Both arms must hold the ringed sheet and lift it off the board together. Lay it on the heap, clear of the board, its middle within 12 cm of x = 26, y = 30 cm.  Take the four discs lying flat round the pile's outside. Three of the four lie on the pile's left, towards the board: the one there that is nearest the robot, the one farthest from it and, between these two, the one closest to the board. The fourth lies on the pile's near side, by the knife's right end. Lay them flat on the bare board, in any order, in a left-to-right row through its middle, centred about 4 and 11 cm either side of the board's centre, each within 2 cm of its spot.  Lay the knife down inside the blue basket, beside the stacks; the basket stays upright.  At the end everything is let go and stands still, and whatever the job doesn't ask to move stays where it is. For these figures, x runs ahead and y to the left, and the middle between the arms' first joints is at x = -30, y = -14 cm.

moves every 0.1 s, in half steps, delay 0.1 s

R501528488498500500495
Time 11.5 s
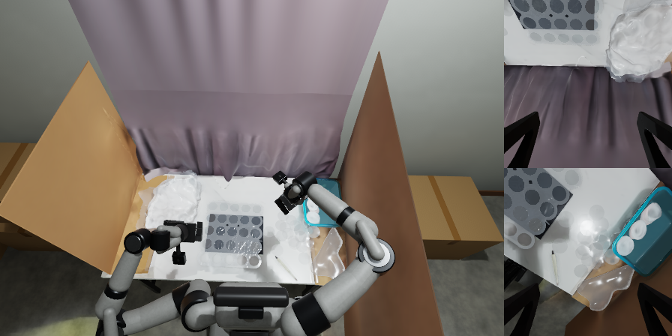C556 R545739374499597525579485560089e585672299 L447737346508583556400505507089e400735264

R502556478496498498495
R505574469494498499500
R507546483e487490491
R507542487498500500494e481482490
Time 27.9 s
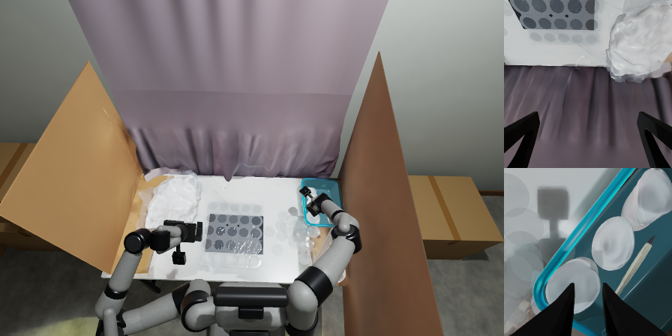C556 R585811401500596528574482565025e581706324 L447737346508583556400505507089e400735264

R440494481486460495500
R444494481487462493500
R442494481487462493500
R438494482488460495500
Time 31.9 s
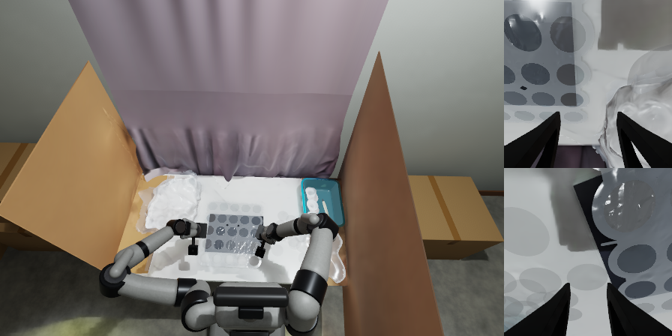C556 R526829367505598521406497534033e563705332 L442814370501595530400500502051e398721296

R479516486504474498500e510522501 L503554490496500500500e516478547
R482520478502478498500 L503548494
R492512483500488498500 L502524504
R495508486500488498500 L502526496498502500495e515484533
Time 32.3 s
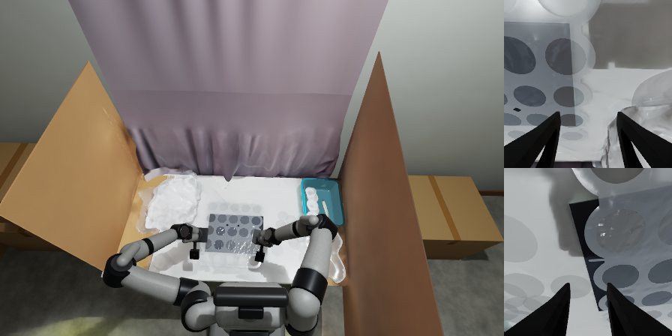C556 R522831365502597524402497520033e563708332 L443824368500596528400499502051e401719303

R489510487500486498500e512516499 L503526494498502500495e520478540
R491512485500486498500e518520496 L500524498
R493510485500492498500 L501514506
R501508488500494498500 L500516502e517486529
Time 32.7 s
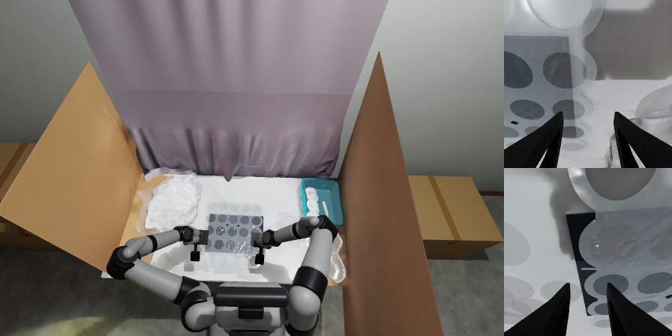C556 R520833363501597525401498511033e564710332 L443829367500596527400499503046e403717308

R497506492500494498500 L504516496e521480534
R495506492500494498500e516514497 L502512496
R497508490500492498500e520518494 L504506504
R497506488 L502510500
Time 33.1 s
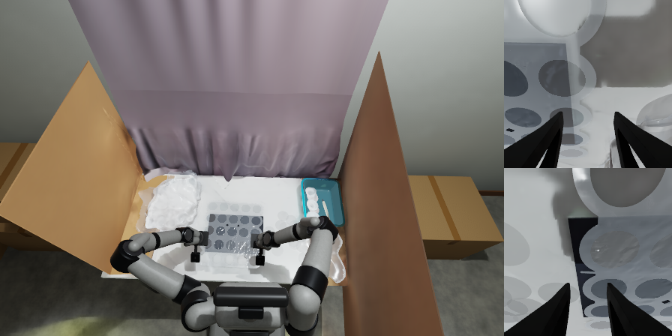C556 R519833362501597526400499506033e565711332 L443832366500596527400499503046e406715312

R503506492500496498500 L502510500e521486528
R500502496 L502506500e521484528
R500502496
R500502496 L504496504
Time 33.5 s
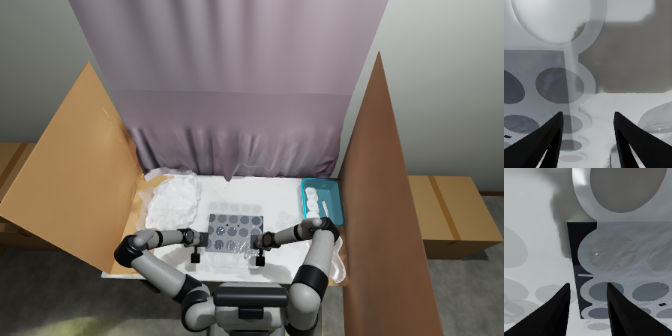C556 R519834362501596526400500504033e566712332 L442834366499596526400499503046e408714316

R500502496 L504498502
L504498502
R502502496 L504498502
hold
hold
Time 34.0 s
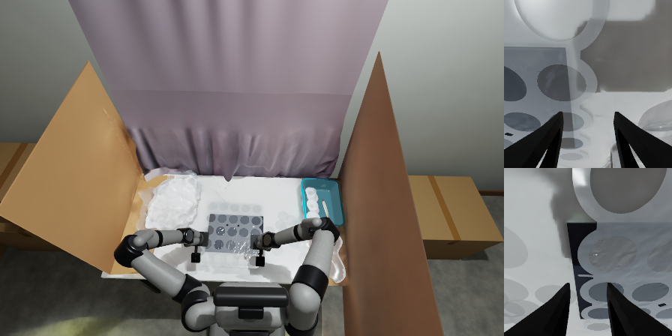C556 R519834362501596526400500504033e566713332 L443833366500596527400499503046e409714316

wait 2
R502512504 L500516498498500500500
R503524508 L502530496
R501528506 L497534494
R496524502 L497532490e525506528
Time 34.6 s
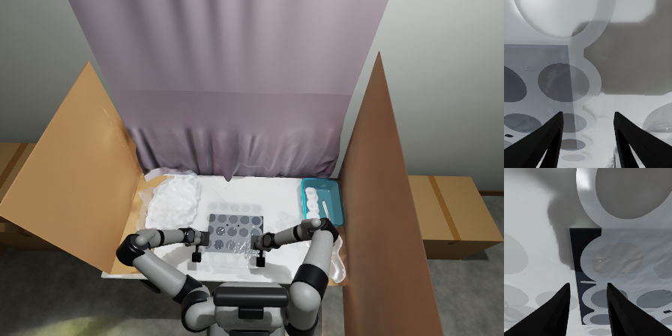C556 R520837362502597526400501504033e566715332 L444836367500596527400499503046e410715317

R492520501e510526497 L498524498e527498532
R494518503e512526495 L494520499
R498512502 L494516501
R507510505 L496516496
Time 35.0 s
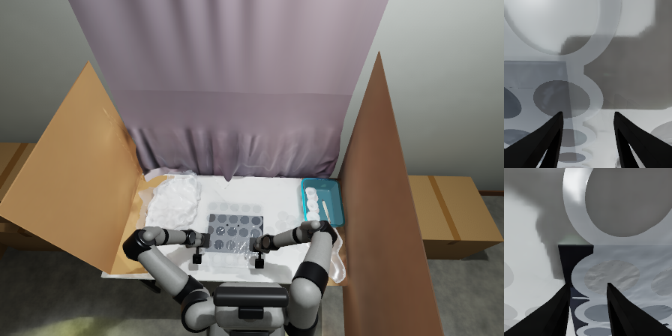C556 R518841361500597525400500502033e566720332 L443840366500596526400499503046e413716321

R503506508 L498512498e513502513
R501504508 L498506500e513496513
R501502506500500500466 L494504497498498502460
R503502506500500500466e510508497 L494504499498498500460
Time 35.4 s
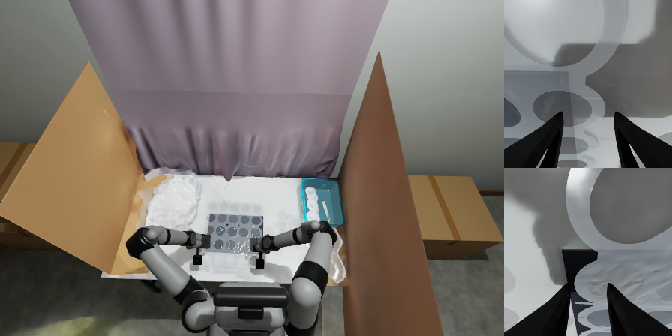C556 R518842361501597526400500503027e567721332 L444842366501597526400500503039e415717323

R504502504500500500479e510506497 L494504499500498500469
R502502500500502500492 L494502499500500502489
R502500500500500500492 L494502499500500502493
R502500500500500500492 L496502498500500500493
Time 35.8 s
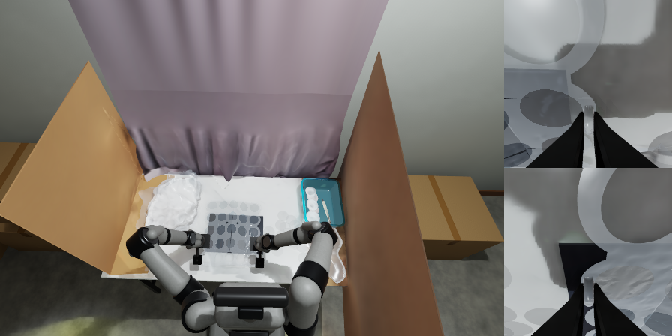C556 R518842362500597526400500503008e567721332 L444842366501597526400500502008e415717323

L498502498500500500493
R500488500 L500488500
R498476500 L504476500
R494456503 L506452501
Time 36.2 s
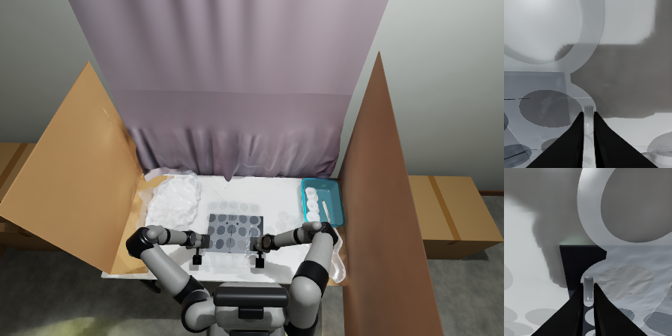C556 R518841361500597525400499503008e568720331 L444841366501597526400500503008e415715323

R493438509 L507434505
R495454511 L503452508
R499480510 L501480508
R501494506
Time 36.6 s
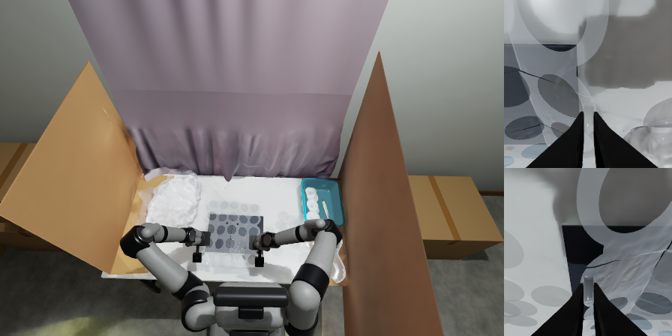C556 R517833361500597526400500502008e569714331 L445832366501596527400500504008e414708321

R498496504
R498496504
R498496504
R498496504
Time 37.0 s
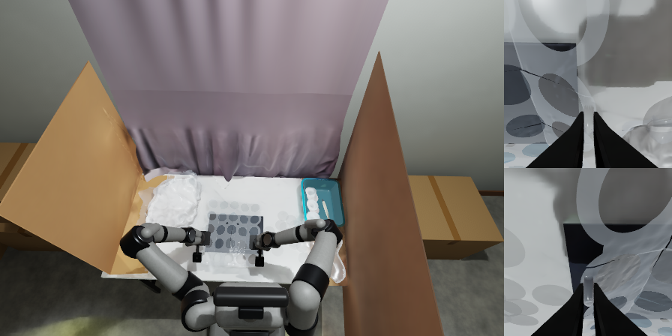C556 R517833361501597526400500502008e569714331 L445832366501596527400500503008e414708321

R498498504
hold
hold
hold
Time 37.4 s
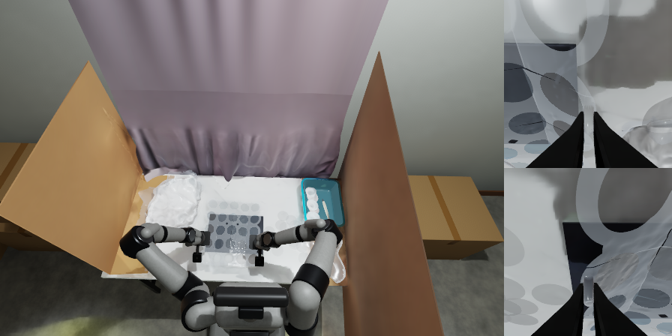C556 R517833362501597526400500503008e569714331 L445832366501596527400500503008e414708321

hold
hold
hold
R497458510 L501458508
R494416521 L503416514500498500493
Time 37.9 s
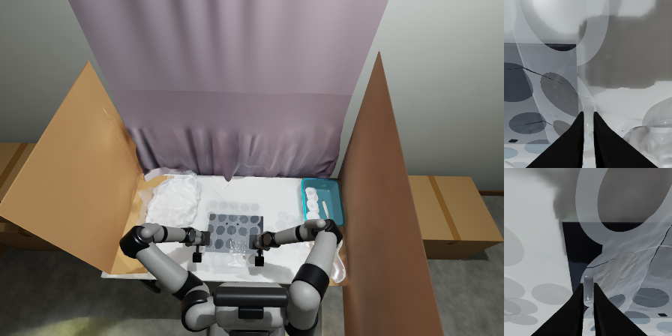C556 R517832361501597525400500503008e569713331 L445831365500597526400500503008e414707321

R487388537502498502492 L501388532
R486390543 L492386541504498502493
R477398538502498502492 L477394538502498504493e495436462
R465400539503498506492 L470394543e495442462
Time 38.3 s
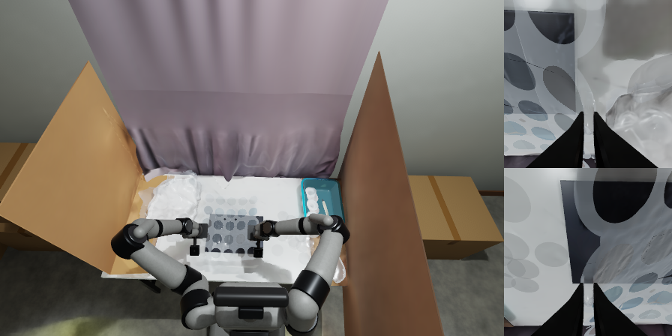C556 R514813367499597525400499501008e570700328 L443813369499597525400499501008e414694316

R458400546503498508492 L458396550504498504493
R458402548503498506492e475446492 L453396555505498506493
R452410545501498506492e469454495 L451400553503500506493
R444412545503498506492 L442406549503500506493e508466479
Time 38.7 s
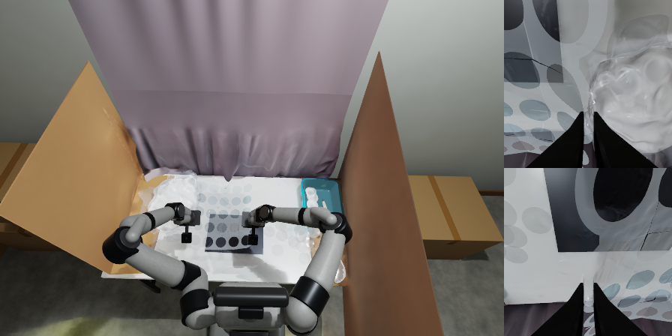C556 R506794375495597525400494501008e568691326 L435793378496597525400496499008e414684311

R433436534501496510492 L439432538503500508493e499484484
R436462524501496508492 L438456528503498508493
R445480517499498508492 L446472519501498506493
R436492508499496510492 L439482516501500506493
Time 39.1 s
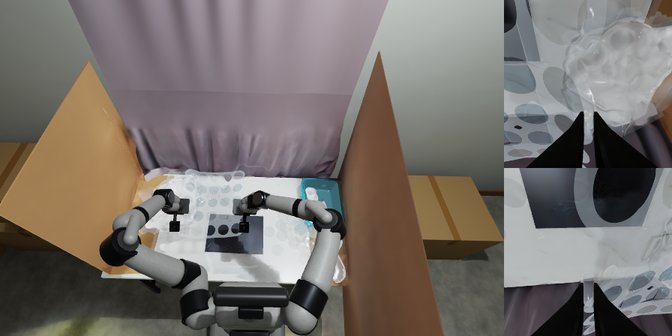C556 R494781383489596526401489499008e563687328 L422781384490596526400491498008e415680308

R431498510499498512492 L433490516501500508493
R420502507499496512492 L425496515501498510493
R446502503499498508492 L457500508e490514501
R446504501499498508492 L454500506500500504493e488518499
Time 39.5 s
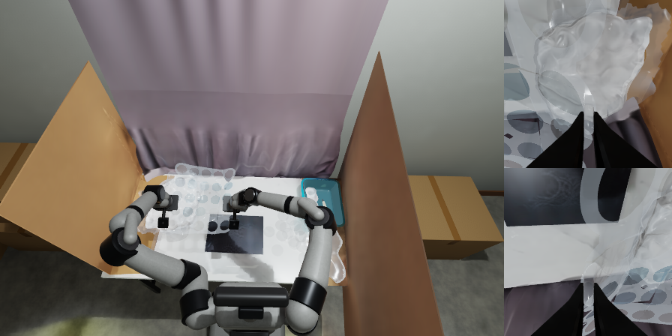C556 R482780385482595526402482497008e558691331 L409779387485595526401485497008e414681309

R436504506499498510492 L443498513501500506493
R419504509499496514492 L425496517501498508493
R440504501501496510492e463512511 L455500508
R442506501501496510492e463512509 L455500508501500506493
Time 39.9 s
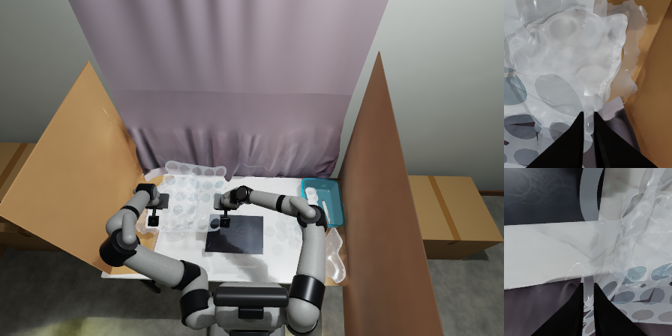C556 R471780388476594526403476496008e552695334 L398779389481595526402481495008e413684309

R436506504499496510492 L441498511501500508493
R420502507499496512492 L423496515501498510493
R442504497499494510492 L453500508499500506493e493522507
R441504495499494510492 L455502508499500506493e493524507
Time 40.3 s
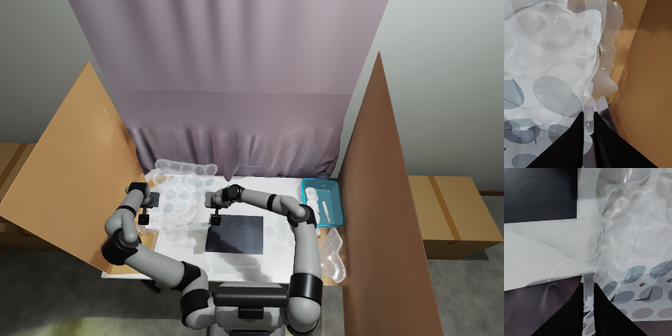C556 R460780390470592526405471495008e544698336 L386779390476594525403477494008e412688311

R432502502499494510492 L445498515503500506493
R416500506499496514492 L423496515503498510493
R435502492499494510492 L455500510
R439510492499494510492 L457504512499502506493
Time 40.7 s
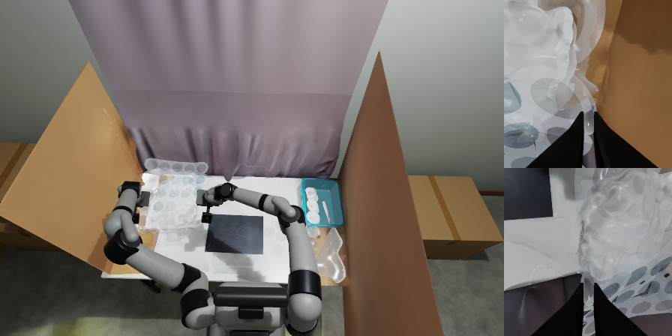C556 R449780392464590526407465493008e537703337 L374779391471593525404472492008e411693313

R432512502499494514492 L447504517501502508493
R430512502499496514492 L439502516501500510493e499542516
R437530492499494514492 L457524508499500506493e497550514
R443546491500492518492 L462538503
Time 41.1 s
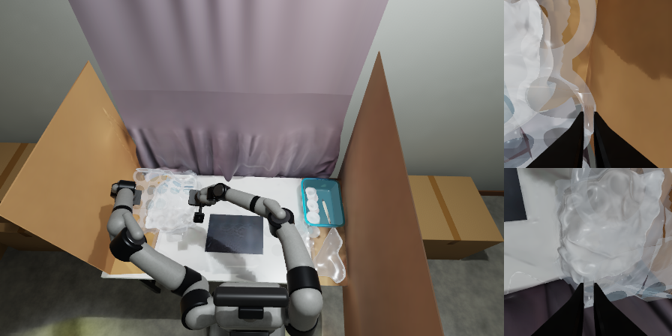C556 R438782394457587525410458491008e529709337 L363780394466591526406467491008e411700316

R463566489498494518492 L471552493
R479572486497494516492e475548494 L492556497
R487554487499496512492e483532493 L504538504
R489554487499496510492 L503532506
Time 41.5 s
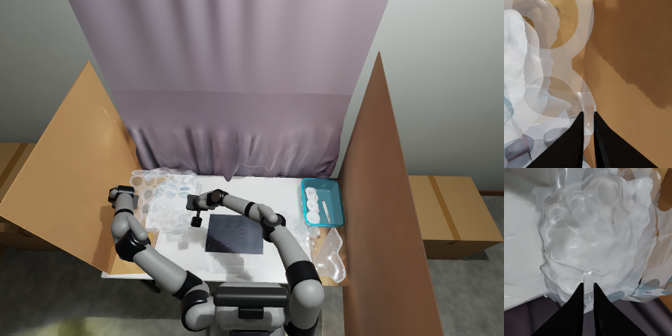C556 R433794393448582523415449489008e524717337 L357790392465591523406467491008e411709318

R487554487501496512492 L502536504
R489556485499496512492 L505534506
R493536489499496508492 L506524503
R491524491501496506492 L505514508
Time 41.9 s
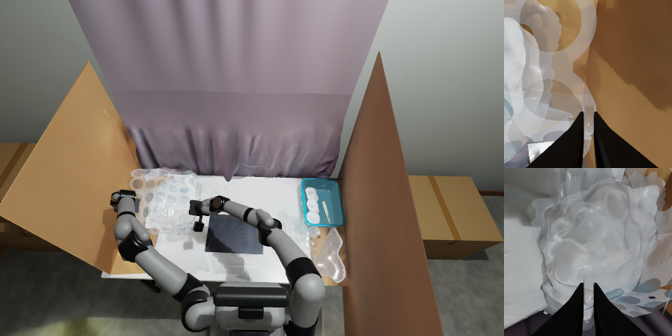C556 R432804392442579522418444487008e521724335 L357797391465591523406467491008e411713319

R487522491501496508492 L505512510
R487524489499498508492 L505512512
R491522489499498506492 L505512508
R489516491501496506492 L505510508
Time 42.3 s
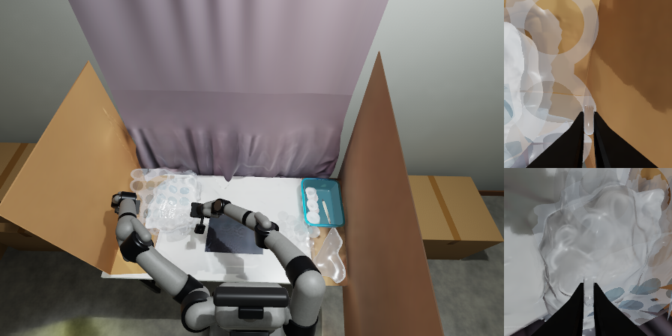C556 R432809392440577522420441486008e519727334 L356800391465591523406466491008e411716320

R489512491501496506492 L505506510
R491510491e500514498 L507502513
R491510491 L507504511
R493512493498498504492 L507504511
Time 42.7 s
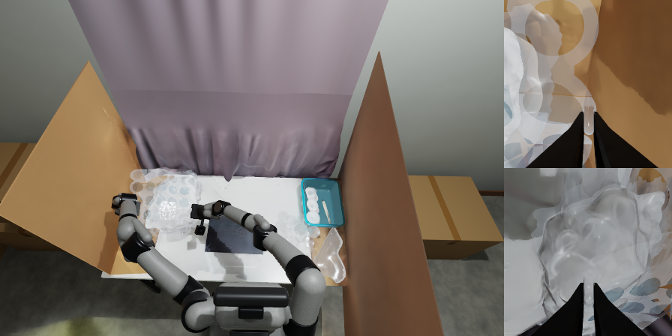C556 R431811391438575522422440485008e517729334 L356802390465591523406466491008e412717320

R495514492 L507504511
R493506493e504510500 L507500513
R489498491e506508501 L507496513
R493498493 L507494511e505490506
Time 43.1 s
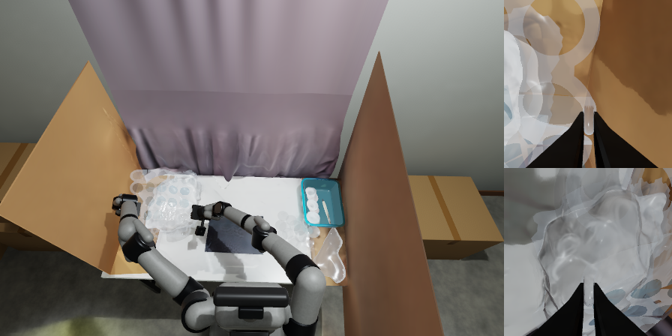C556 R430813391436574521423438485008e517731333 L356803390465591523406466491008e412719320

R502504496 L509494511
R500504496 L509494509
L509492513
L505494510
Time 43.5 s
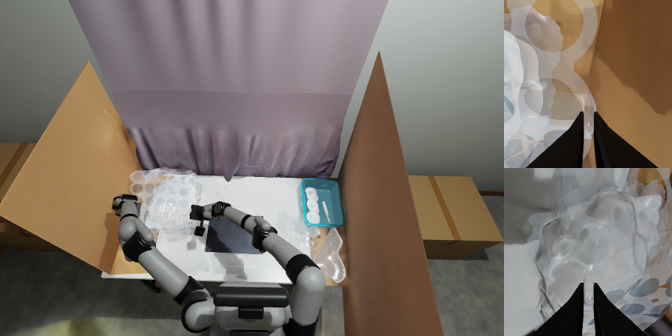C556 R430813391436574521423438485008e517731333 L356803391465591523406467491008e412718320

L503498506
hold
hold
hold
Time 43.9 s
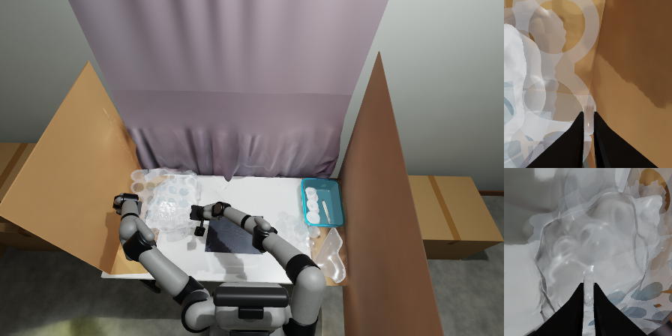C556 R430813390436574521423438485008e517731333 L357803392466591524406467492008e413718321

hold
hold
hold
hold
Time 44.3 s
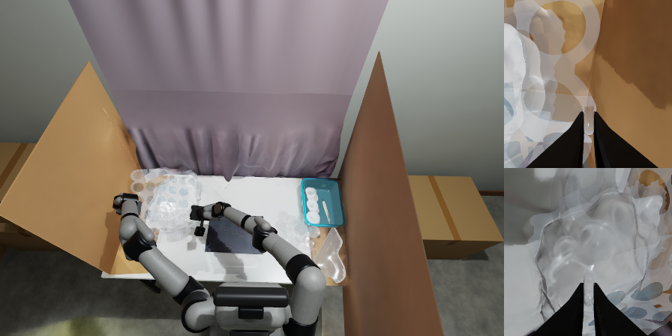C556 R430813390436574521423438485008e517732333 L357803392466591524406467492008e413718321

R500498500500500500533 L500500500500500500534
R500500500500500500533 L500500500500500500534
R498498500500500500526 L502500500500500500526
R500498502500500500506 L502502498500500500507
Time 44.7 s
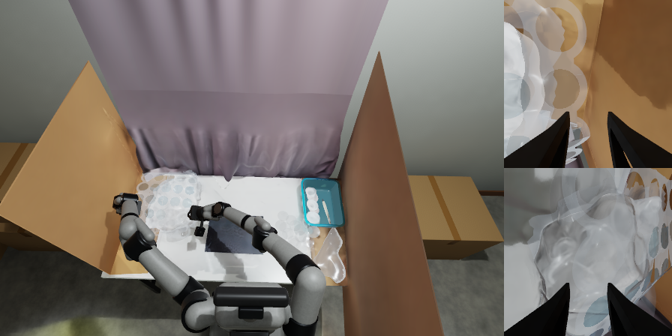C556 R430813390436574521423438485036e517732333 L357802392466591524406467492037e413718321

hold
hold
hold
R530468493497502492500 L501474490
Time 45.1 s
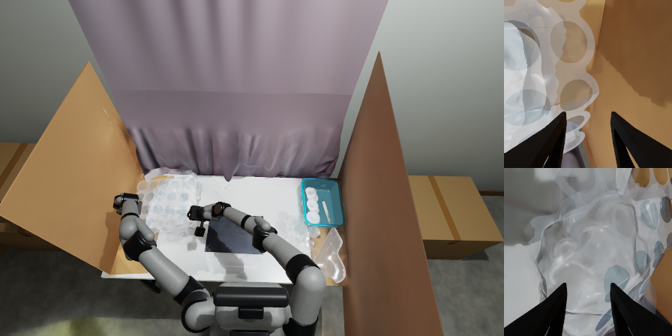C556 R430813390436574520423438484039e519730334 L357803392466591524406467492040e412717320

R559436483495504484500 L502446482
R585442488498500480500 L503430486
R599468507502500480500 L503432490
R584494500501500484500 L507454489
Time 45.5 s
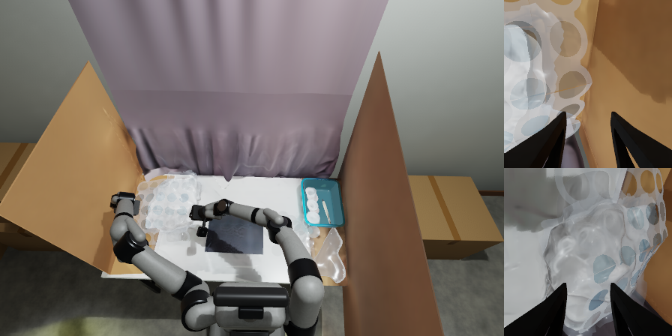C556 R438803385442579517419443486039e532722338 L358794389466591525406467492040e410707316

R569504488499496488505 L509464485502500498500
R569510486501494490505 L514464483502502496500
R573518481501492490500 L518462480501502494500
R551514491499496492500 L509470493e485486471
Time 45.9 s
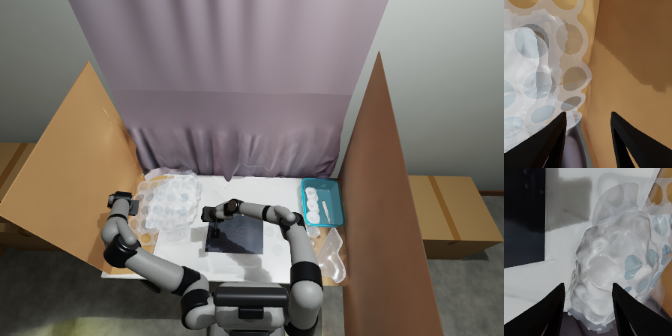C556 R452804382448584515415450483043e542717338 L361787385468591525405469493040e407699311

R549510491499494494500 L513474493504502496500e483492467
R557512483499492494500 L523478484503502492500
R572520475499490490500 L528474475503502488500
R555514491501496492500e516478495 L518474494503502494500
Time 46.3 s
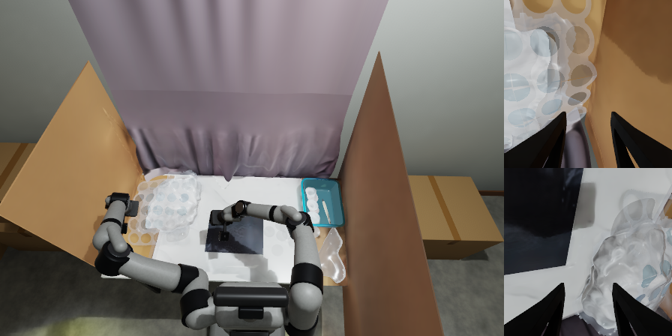C556 R463807379452587512413455479043e547714338 L364783382472592527404473493040e405695305

R547510490501494494506e512476495 L520472494503502494500
R551508485501492494506 L529476485503504492500
R564514478499490492500 L534472479503504490500e490478459
R553514489499496494500 L524474496505504493500e491490471
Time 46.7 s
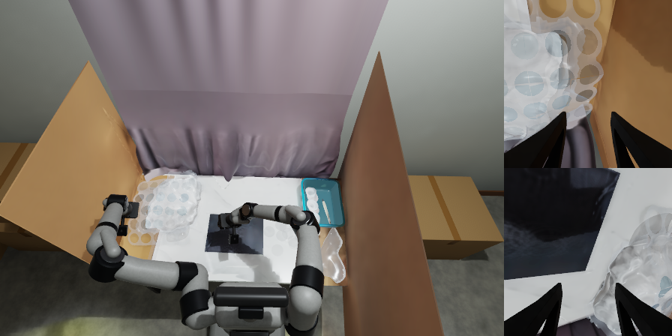C556 R473810376456589511412459475048e551711337 L368779379477593528403478494040e404691300

R549512487499494494500 L524474496505504491500
R556512481499492494500 L527476484503504490500
R568518474499490492500 L534474479503504490500
R553514489499496492500 L522472498506504495500
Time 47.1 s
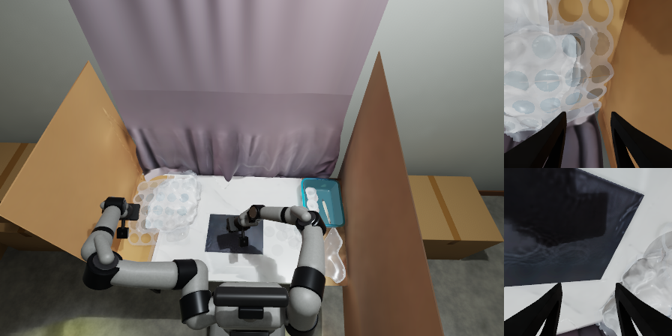C556 R484813373460591508412463471048e555709336 L373775375483594530401484495040e404687295

R549510487499494494507 L522472496505504493500
R554512481501492494507 L527472486503504492500e506478475
R572518475499490490500 L532468479503504490500e507472469
R553514487499496492500 L524472496505504493500
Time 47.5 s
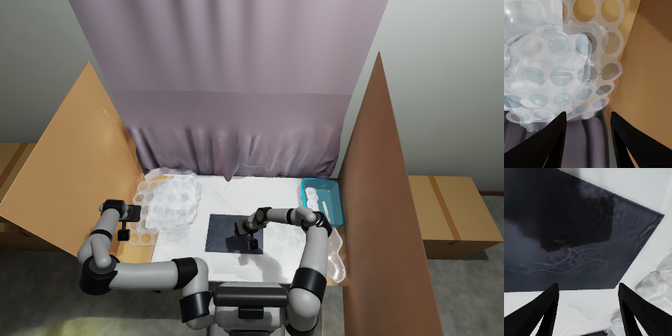C556 R495816370464593507411468466054e559707334 L378770372489594532401489497040e405682291

R545508490499494494500 L510486501
R557512483499492494500
R570518474499490492500
R551512483499496494500e511490493
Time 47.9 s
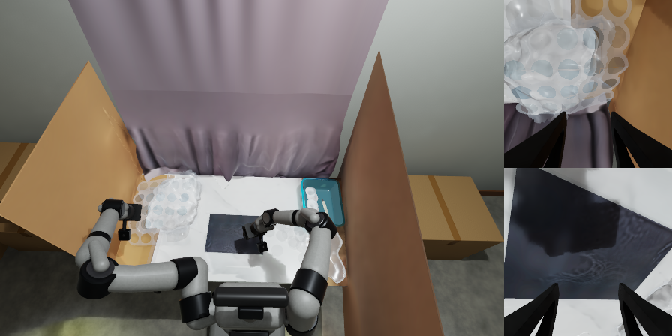C556 R506819367469595505412473462054e562705333 L380767372491593535400491498040e405680288

R545510486499496494506 Le491512493
R551510485499492494506 Le491514491
R568518478499490492500
R549512485499496494500 L496498502
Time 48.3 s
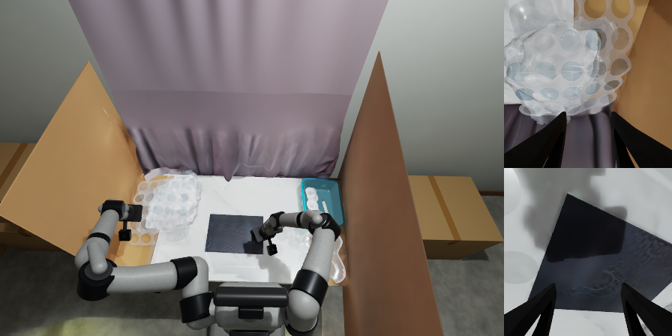C556 R517822364474596503412477458059e565704331 L381768372492594534400492499040e405681288

R547510488499496494500 L496498500
R555512483501492494500e533504487
R568518476499490492500e539506484
R551514483497498494500
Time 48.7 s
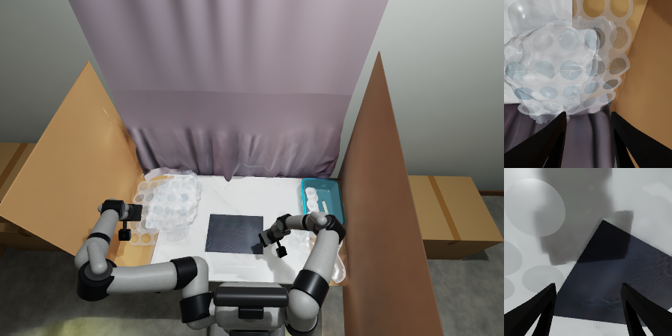C556 R528825361478598503414482453059e569703330 L380768372492593534400492498040e405681288

R545514484499496494506
R554516479499492494506 Le491512493
R572520473499492492500e533508483 Le491512493
R549512484499496494500e533510483
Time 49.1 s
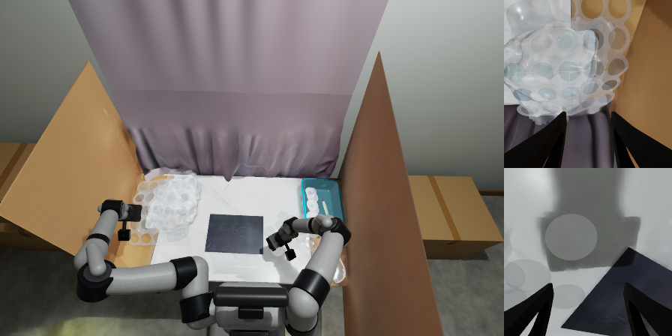C556 R539828358483599502415487449064e573704328 L380768372491594534400491498040e404682287

R545514482497496494500
R553516481499492494500
R566520476499492492500
R552514479497498494500
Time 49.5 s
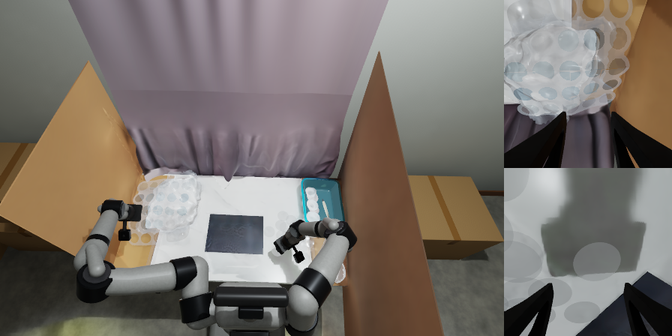C556 R549830355488599502417491445064e577706325 L380768372492594534400492498040e404683287

R547514484497496494507e530514481
R555516483499492494507e534516479
R568520474499494492500 L500504498
R552516471497498494500
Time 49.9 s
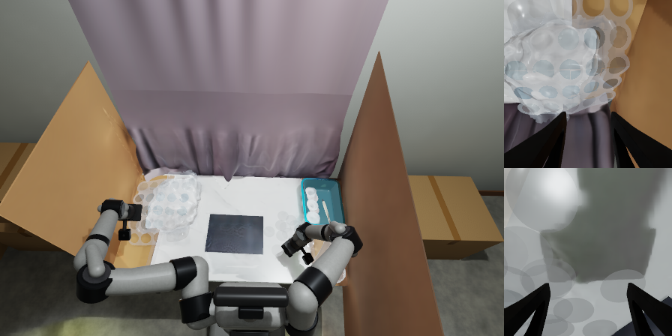C556 R560833353493600502419495441070e582707322 L380767372492593535400492498040e403683286

R535512485498498496500 Le493510495
R533510491500496496500 Le493510495
R533510489e523512484
R527510484498496498500e526514482 L498496502
